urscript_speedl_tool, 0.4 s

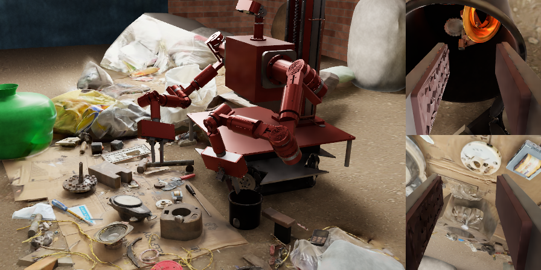R -193 746 1732, 8 77 -64, 83 30 47, 32. L 115 747 1466, 30 92 24, -74 7 67, 28. Camera 898, 0 34 94, 100 0 0

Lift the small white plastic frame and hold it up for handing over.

speedl(in_tool([0.127, -0.011, 0.099, -0.14, 0.62, -1.09]), a=5) # right
rq_move(168) # right
speedl(in_tool([0.000, 0.000, 0.000, 0.00, 0.00, 0.00]), a=5) # left
rq_move(181) # left
